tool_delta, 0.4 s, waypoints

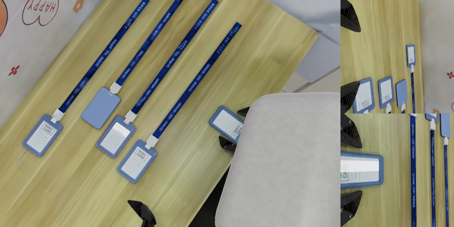R 166 1015 126, -51 77 39, 60 0 80, 82. L -143 927 -110, -55 61 56, 70 -3 72, 92. Camera 1020, 0 99 15, 100 0 0

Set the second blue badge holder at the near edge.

R511498493502501498501
